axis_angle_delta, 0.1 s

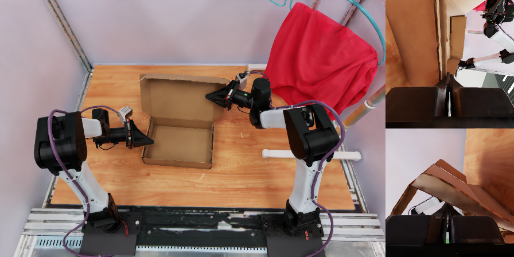R 431 -30 166, 44 90 -6, 3 -8 -100, 0. L 289 197 69, 25 -94 -25, -1 -26 96, 0. Camera -117 12 855, 51 2 -86, 2 -100 -2

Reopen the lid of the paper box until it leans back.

right position: 0.9 -0.2 -2.8; rotation: -0.33 0.93 -0.15 4.1
left position: 0.3 0.3 -1.2; rotation: 0.94 -0.31 0.11 3.6
